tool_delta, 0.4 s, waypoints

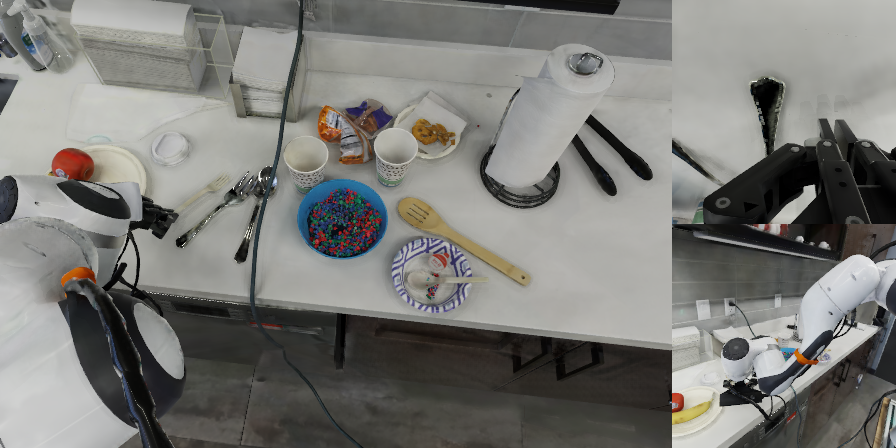R -336 885 463, 35 86 37, -74 1 68, 9. Camera 915, 0 89 45, 100 0 0

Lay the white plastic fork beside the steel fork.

R496502500500498500491
